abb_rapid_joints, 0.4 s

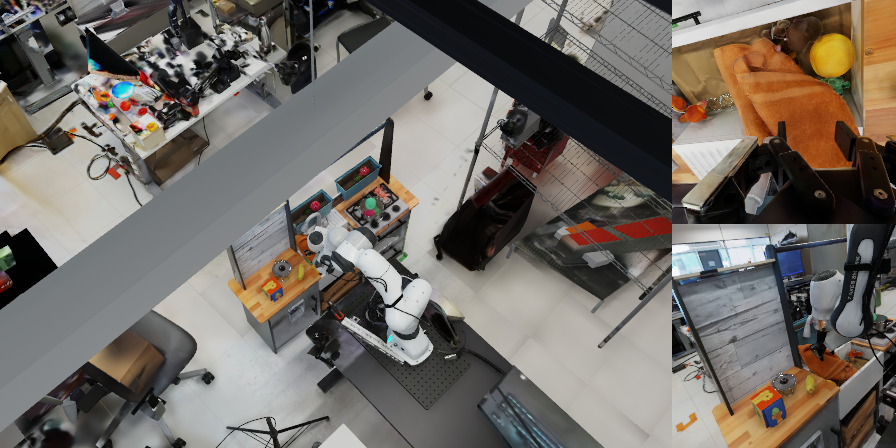R joints 13 55 -15 -108 -19 176 38, 644 -22 230, 24 -20 -95, 24 96 -14, 53. Camera -612 942 3153, 39 -34 -86, -64 -76 1
MoveAbsJ [12.9,55.1,-14.5,-107.7,-19.5,175.7,37.8], vmax, fine, tool0;
g_MoveTo 52.7;

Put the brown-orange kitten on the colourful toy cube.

MoveAbsJ [11.8,55.9,-19.4,-110.0,-26.9,183.4,29.4], vmax, fine, tool0;
g_MoveTo 52.9;
